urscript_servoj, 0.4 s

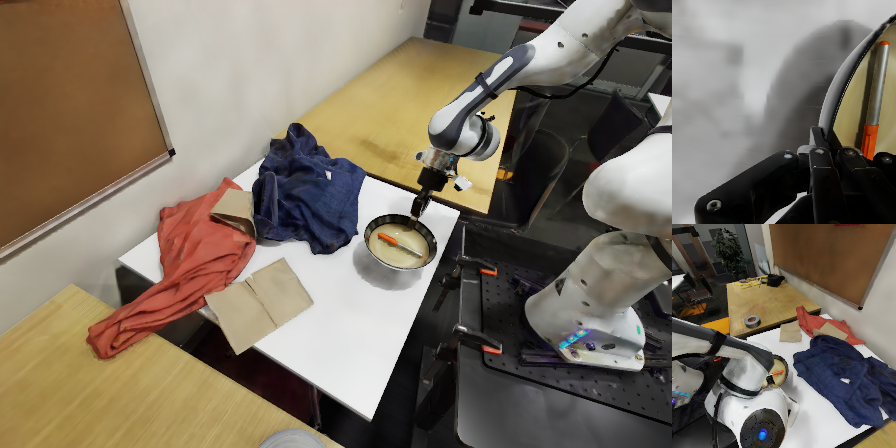R joints -88 33 38 -139 9 149 -44, 341 -236 84, 14 47 -87, 25 84 49, 4. Camera 408 506 719, 15 -71 -69, -96 -28 8
servoj([-1.5287, 0.5753, 0.6617, -2.4284, 0.1491, 2.5951, -0.7688])
rq_move(243)

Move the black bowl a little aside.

servoj([-1.5161, 0.6637, 0.6102, -2.3477, 0.1086, 2.5643, -0.8023])
rq_move(254)
